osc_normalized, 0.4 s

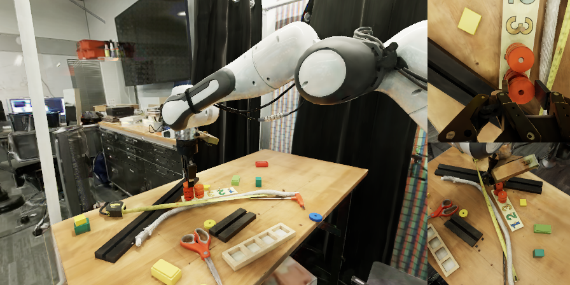R 741 44 77, 0 -1 -100, -91 41 0, 36. Camera 130 478 406, 71 -66 -24, -69 -73 -4

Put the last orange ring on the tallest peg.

[0.007, -0.001, -0.042, 0.000, 0.000, 0.000, 0.61]
